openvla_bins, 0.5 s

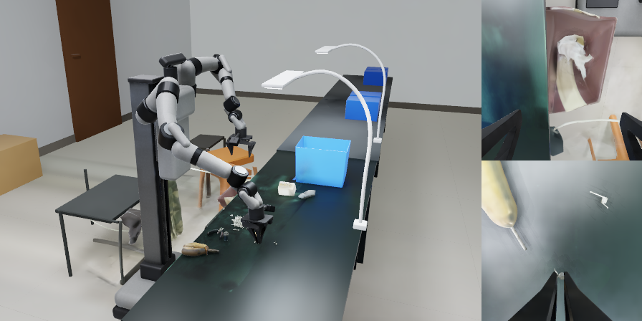R 66 288 1533, 10 96 27, 86 6 -51, 6. L 0 -33 2092, -1 94 34, -94 -12 31, 89. Camera 833, 0 -94 -34

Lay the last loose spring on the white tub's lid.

143 88 163 128 107 120 0 128 128 128 128 128 128 253
